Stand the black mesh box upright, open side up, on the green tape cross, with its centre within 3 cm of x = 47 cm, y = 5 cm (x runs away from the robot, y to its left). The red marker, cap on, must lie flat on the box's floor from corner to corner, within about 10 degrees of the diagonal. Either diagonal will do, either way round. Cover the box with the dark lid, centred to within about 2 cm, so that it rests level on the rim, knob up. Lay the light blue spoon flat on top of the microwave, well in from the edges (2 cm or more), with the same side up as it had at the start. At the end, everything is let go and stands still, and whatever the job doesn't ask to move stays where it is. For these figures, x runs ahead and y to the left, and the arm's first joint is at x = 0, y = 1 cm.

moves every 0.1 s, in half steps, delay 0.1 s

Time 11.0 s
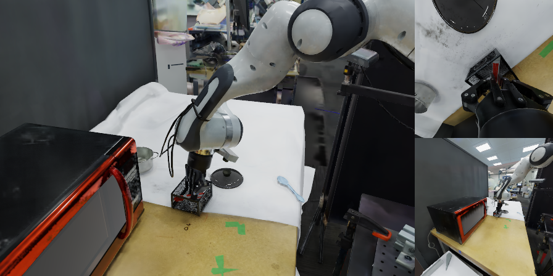C528 R488661450486599493544500410016e557519392

R507514516512502470490
R511510518508502479490
R511504518505502487490
R511500516504504491490
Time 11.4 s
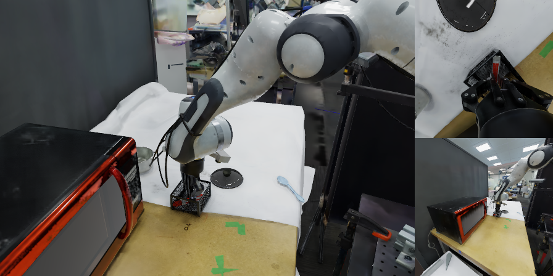C528 R487664450497600498545500411016e551522386

R511498515502504492490
R510496512502502492490
R507496507501502494490
R503498505
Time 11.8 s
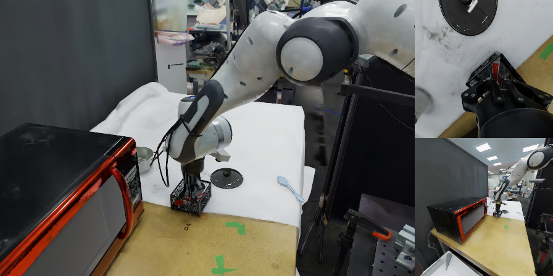C528 R488664451499600499544500410016e551523386

hold
hold
hold
hold
